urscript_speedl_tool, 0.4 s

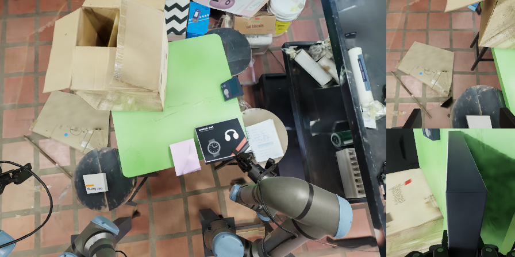R 252 1140 121, -62 38 69, 10 90 -42, 27. L -534 809 37, -6 88 47, 99 0 12, 87. Camera 1270, 5 98 21, 100 -5 0

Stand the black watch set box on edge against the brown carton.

speedl(in_tool([-0.010, -0.040, -0.017, 0.00, 0.00, 0.01]), a=5) # right
rq_move(255) # right
speedl(in_tool([0.000, 0.000, 0.000, 0.00, 0.00, 0.00]), a=5) # left
rq_move(1) # left
